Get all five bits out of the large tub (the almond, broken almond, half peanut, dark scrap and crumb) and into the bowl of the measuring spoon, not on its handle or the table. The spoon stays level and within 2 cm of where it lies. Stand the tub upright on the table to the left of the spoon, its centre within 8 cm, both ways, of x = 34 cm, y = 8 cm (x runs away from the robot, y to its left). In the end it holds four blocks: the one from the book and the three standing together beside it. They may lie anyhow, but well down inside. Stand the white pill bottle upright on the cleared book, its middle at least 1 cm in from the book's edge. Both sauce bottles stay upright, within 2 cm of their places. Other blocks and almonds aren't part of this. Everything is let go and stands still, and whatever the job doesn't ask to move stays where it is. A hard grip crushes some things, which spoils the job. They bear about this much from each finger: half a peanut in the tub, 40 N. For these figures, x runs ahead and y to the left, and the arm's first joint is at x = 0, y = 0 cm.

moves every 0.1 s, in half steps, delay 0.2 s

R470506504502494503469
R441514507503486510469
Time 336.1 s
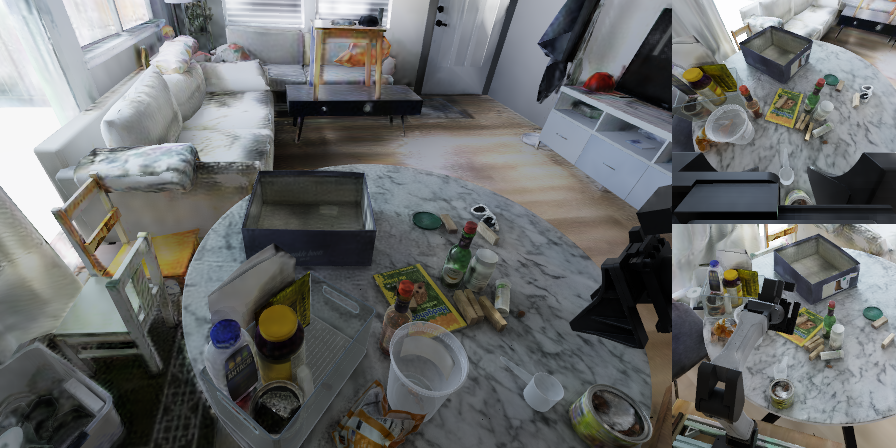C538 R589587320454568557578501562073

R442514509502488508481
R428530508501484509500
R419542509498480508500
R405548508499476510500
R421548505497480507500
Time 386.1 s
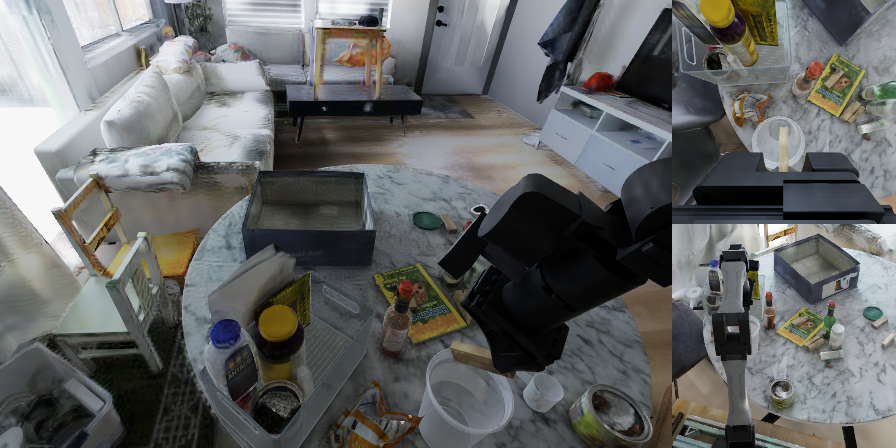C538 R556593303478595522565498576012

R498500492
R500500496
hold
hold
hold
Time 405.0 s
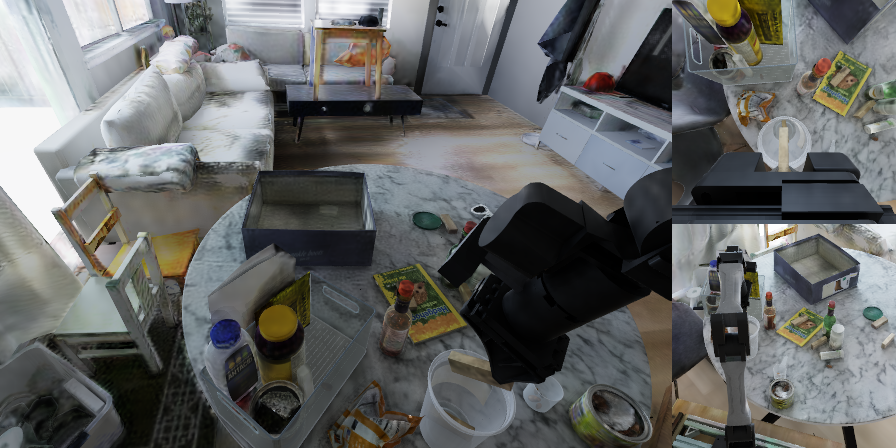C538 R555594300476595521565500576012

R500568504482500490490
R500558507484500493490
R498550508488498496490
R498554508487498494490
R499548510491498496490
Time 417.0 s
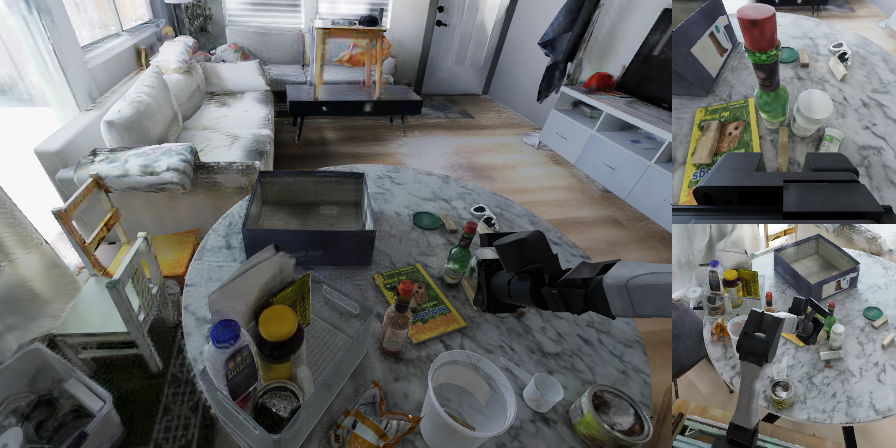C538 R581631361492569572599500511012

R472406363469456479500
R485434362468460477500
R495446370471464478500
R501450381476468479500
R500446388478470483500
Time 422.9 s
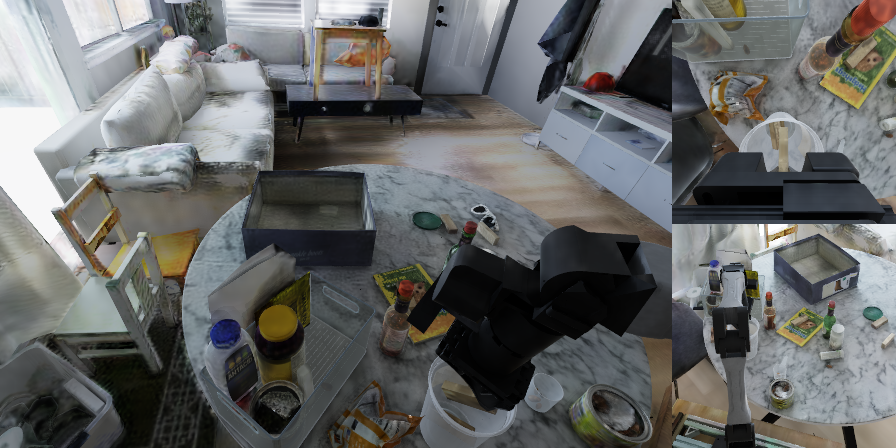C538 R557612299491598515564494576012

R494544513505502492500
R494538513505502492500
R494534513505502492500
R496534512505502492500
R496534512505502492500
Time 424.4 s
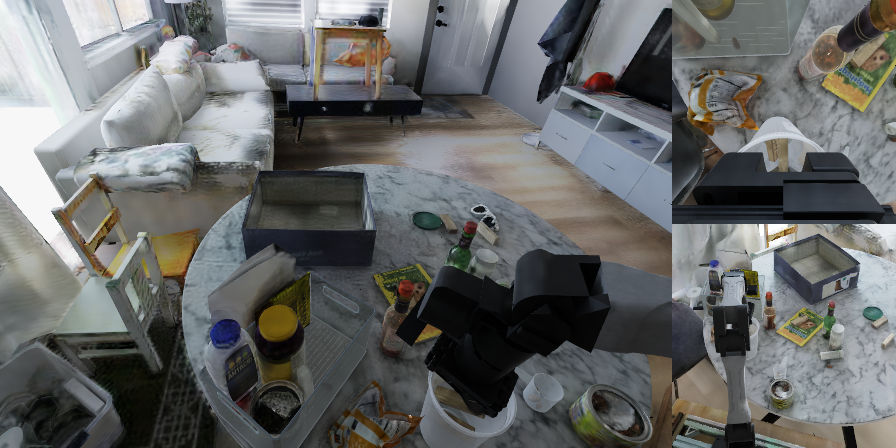C538 R556620301495598518564490576012

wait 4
R500496500500500500514
R500496500500500500513
R500496500500500500510
hold
hold
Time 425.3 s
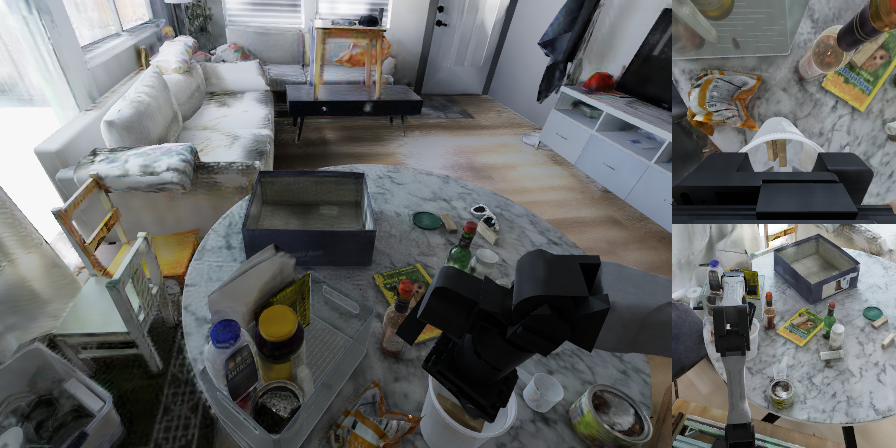C538 R556620301495598518565490576026

hold
hold
R500468500
R500440500
R500404512505506504500
R510392520507512503500
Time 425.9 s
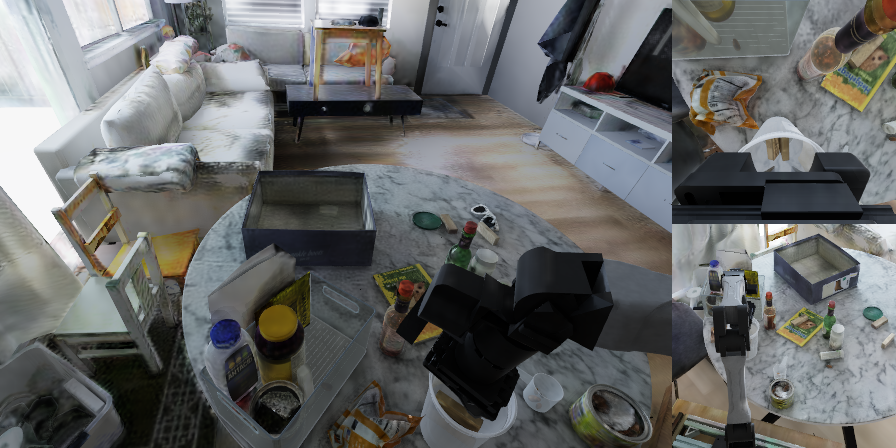C538 R555617301494598518565490576024

R521424543510518501500
R528464562511524498500
R536498579510526494500
R529520592511528496517
R517528595515526502517
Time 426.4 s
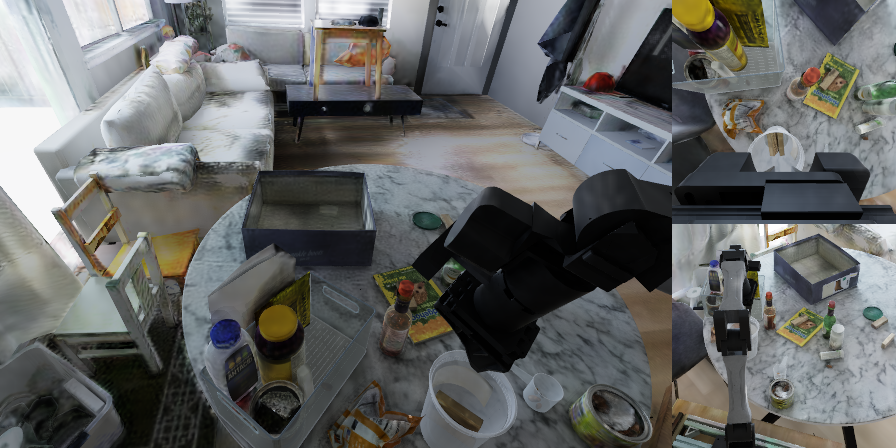C538 R553598308484595527571492570024

R508530595519524508509
R499540599521524511500
R496542603523524514500
R494540604524524516500
R493540605525524518500
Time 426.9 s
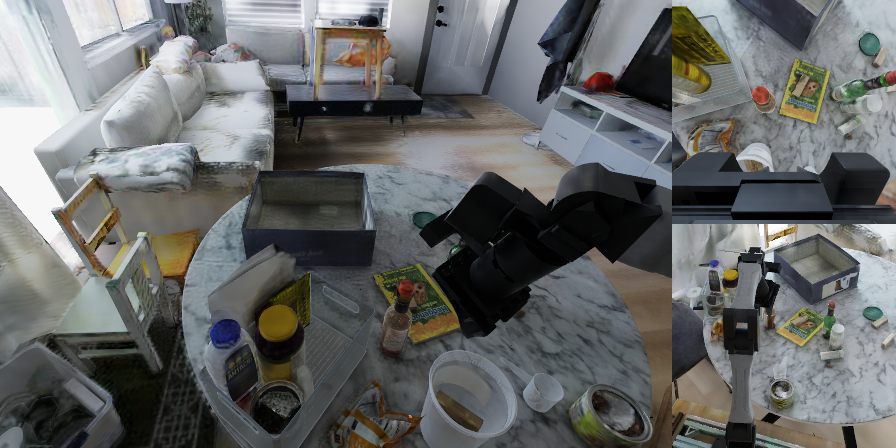C538 R557601322489593535580488558041

R489538607526526520500
R488540605526526520500
R484546603526526520500
R484556603525526518500
R485566600523526514500
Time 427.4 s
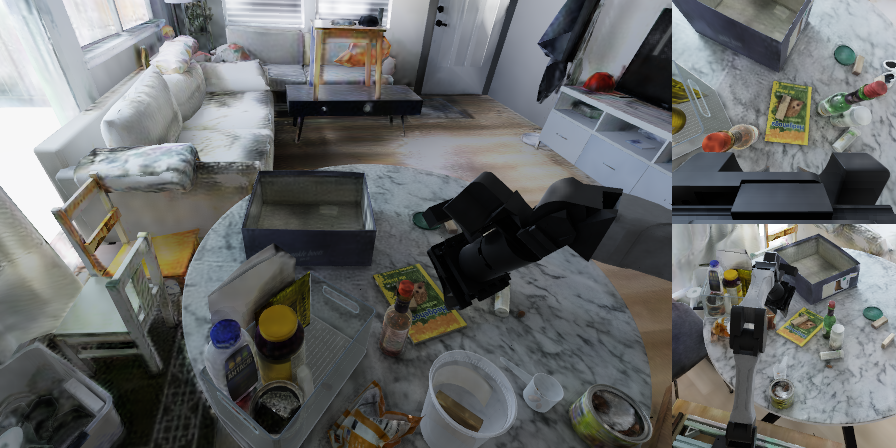C538 R557608341486586550590489543041

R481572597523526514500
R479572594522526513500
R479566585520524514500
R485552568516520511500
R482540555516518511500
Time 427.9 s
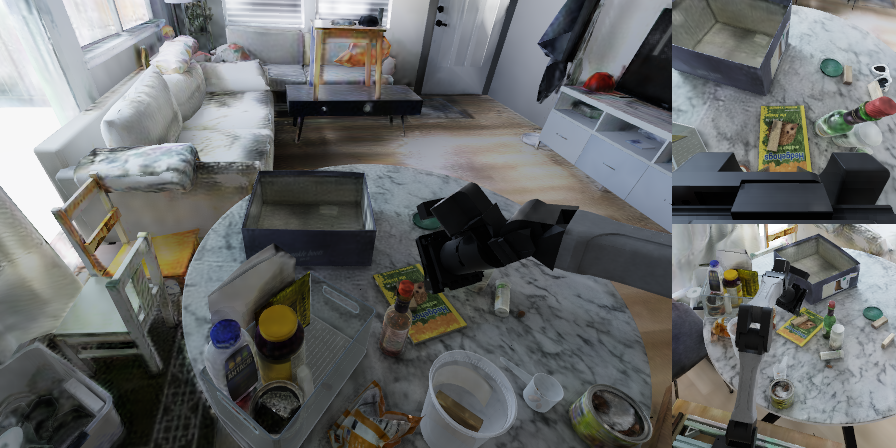C538 R553618357487577562596493528041

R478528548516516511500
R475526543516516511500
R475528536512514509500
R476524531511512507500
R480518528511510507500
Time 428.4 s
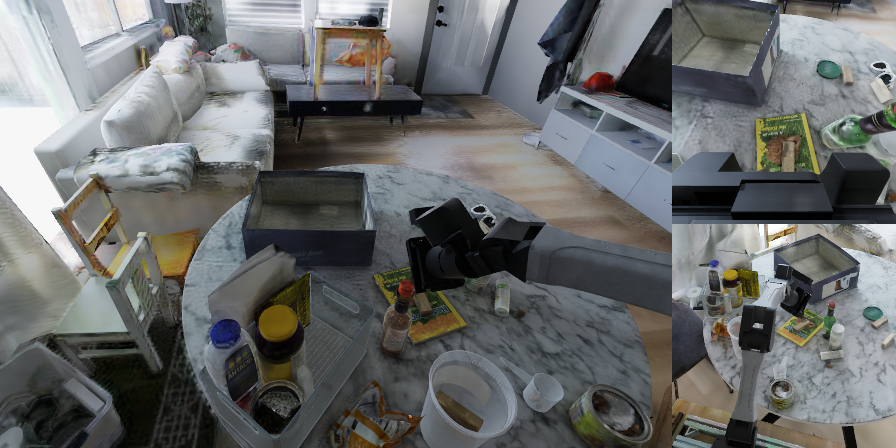C538 R550625363489573568598496520041

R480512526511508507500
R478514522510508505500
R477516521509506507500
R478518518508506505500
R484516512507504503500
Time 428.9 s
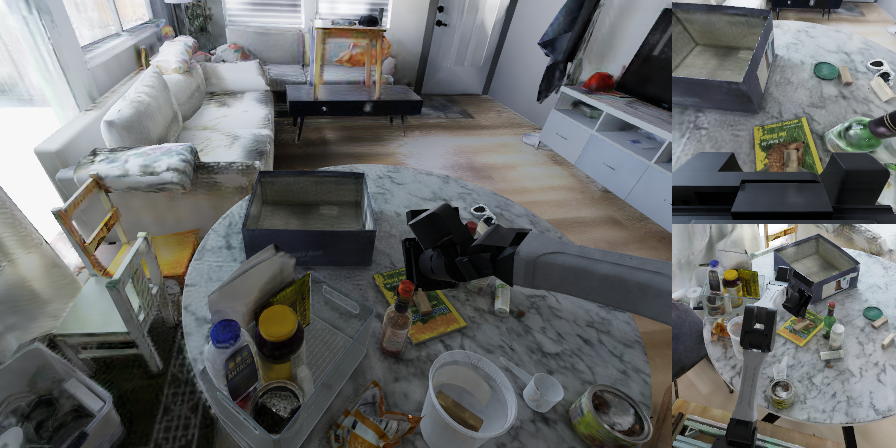C538 R548628367492570571599498514041

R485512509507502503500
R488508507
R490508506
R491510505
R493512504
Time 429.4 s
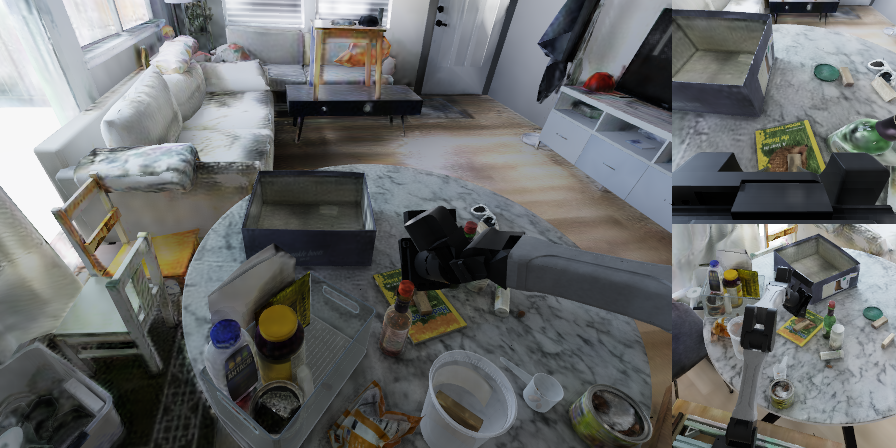C538 R547629369492568573599499511041

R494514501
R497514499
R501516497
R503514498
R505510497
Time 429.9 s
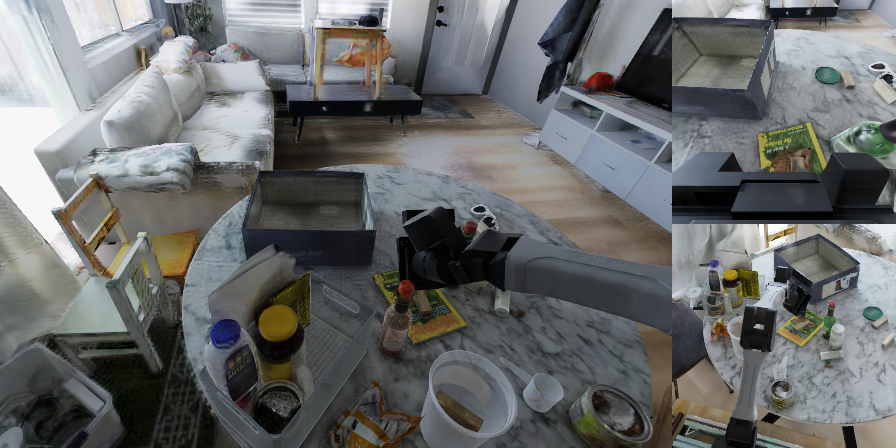C538 R545629370491566575599500511041

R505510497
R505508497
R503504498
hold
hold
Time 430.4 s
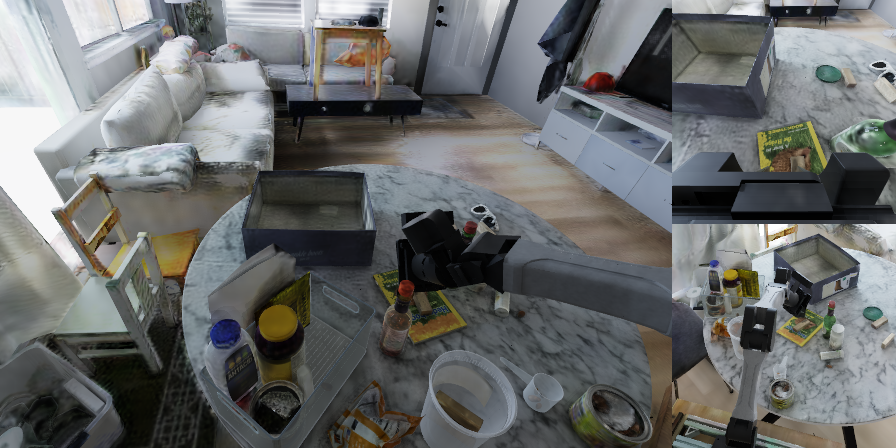C538 R545630369492566575599500511041

hold
R514502496
R524502493497498499500
R528496492
R520466498503494505500
R517452501505494509500
R522454501503494505500
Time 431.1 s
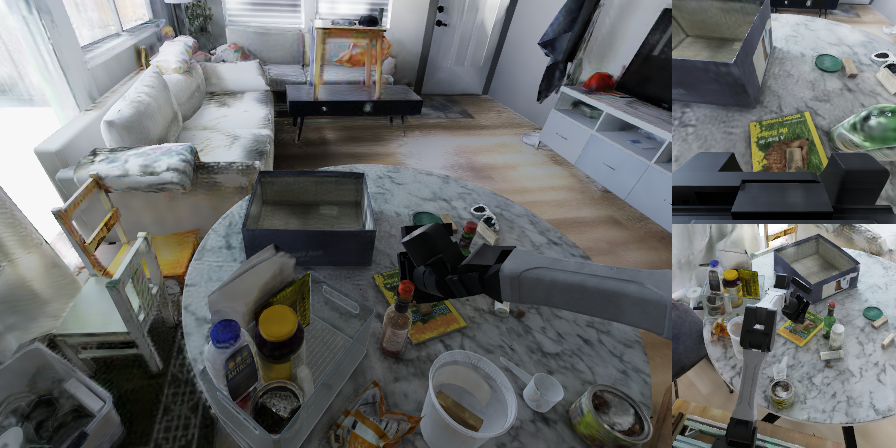C538 R548637367494569573599497511041

R522454501500492504500
R524454502500492504500
R522454501500492504500
R516454504500494504500
R508454505501494506500
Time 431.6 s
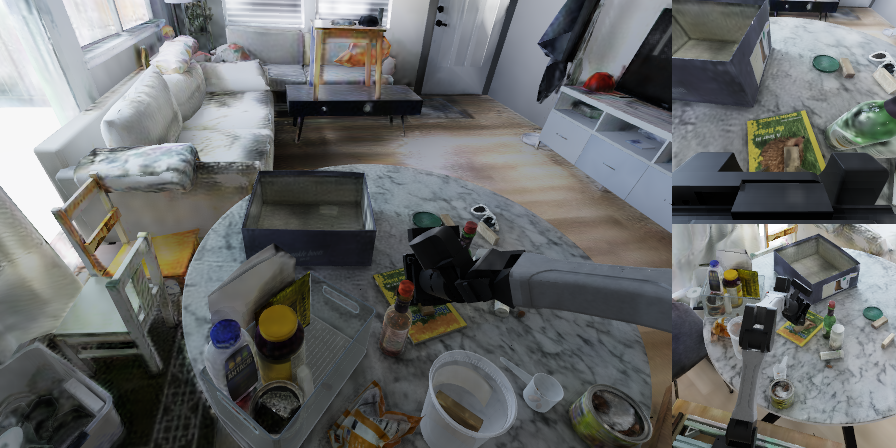C538 R550636366493567574599498512041

R505452504501494506500
R505454504501494506500
R505454504501494506500
R503454505501494506500
R498456504503496505500
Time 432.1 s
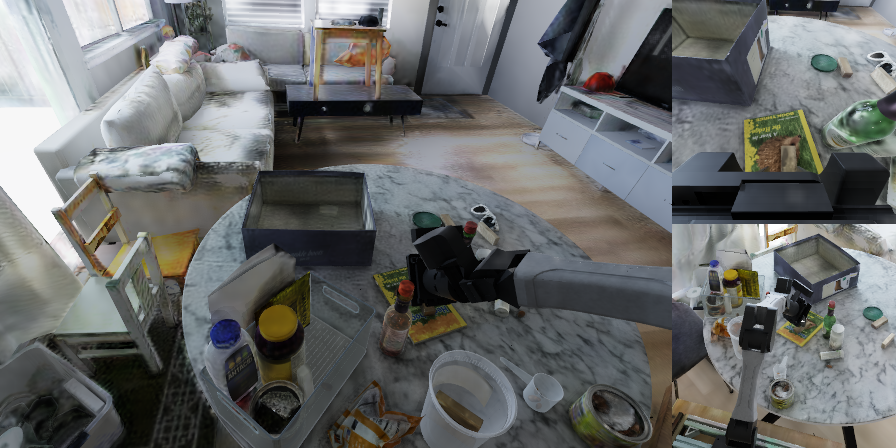C538 R552636366492568573599497513041

R494470501
R493488497
R495504496
R496506498
R495504499
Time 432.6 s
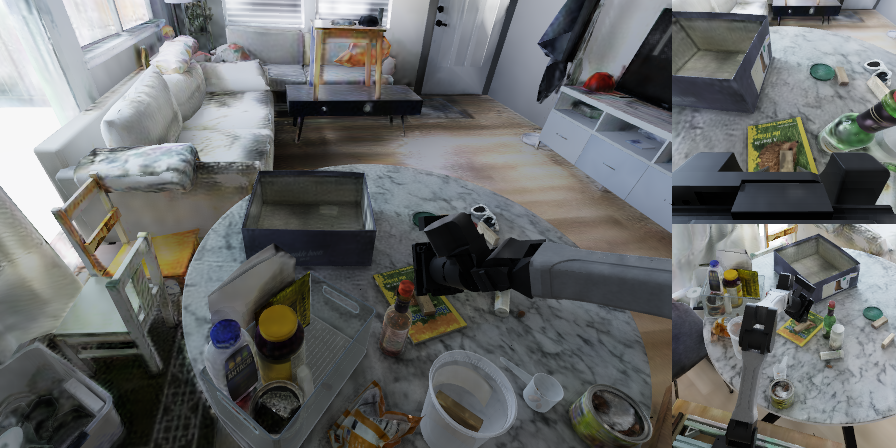C538 R553630367489566574599500514041

R496504500
R495502503
R496502505
R498502504
R499506503
